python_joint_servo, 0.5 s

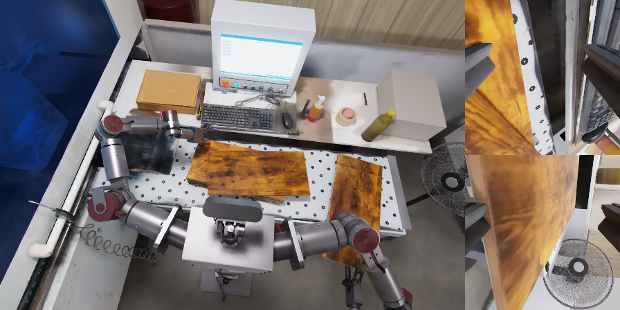R joints 37 -72 -132 -40 69 -96 -82, -28 -610 74, 92 -21 -33, 32 -8 94, 83. L joints -24 53 46 -91 95 -23 26, 553 175 173, 48 -38 -79, 81 -15 57, 67. Camera -184 -4 1379, 46 3 -89, 10 -99 2
right.servo_j([0.639, -1.248, -2.299, -0.691, 1.206, -1.675, -1.435])
right.gripper.move(0.083)
left.servo_j([-0.417, 0.930, 0.798, -1.596, 1.664, -0.402, 0.448])
left.gripper.move(0.067)

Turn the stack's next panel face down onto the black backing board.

right.servo_j([0.638, -1.091, -2.226, -0.977, 1.246, -1.502, -1.564])
right.gripper.move(0.082)
left.servo_j([-0.056, 0.653, 0.713, -1.479, 2.176, 0.352, 0.587])
left.gripper.move(0.068)
